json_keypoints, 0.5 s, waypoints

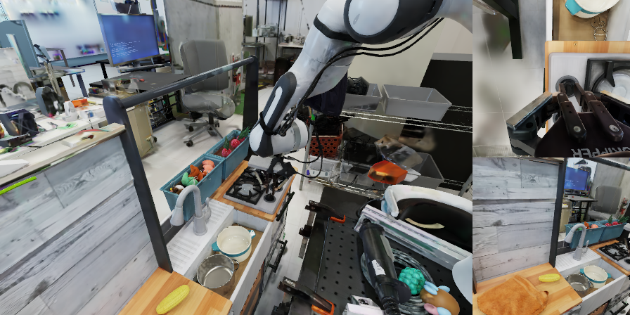R 533 -252 64, -3 5 -100, 100 6 -2, 22. Camera 306 434 644, 41 -75 -52, -88 -48 0
{"arm": {"points": [535.8, -257.6, 183.6, 511.6, -253.3, 64.3, 553.5, -250.6, 63.3]}}

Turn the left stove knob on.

{"arm": {"points": [539.0, -266.9, 171.4, 518.4, -266.7, 51.4, 560.1, -265.5, 51.5]}}
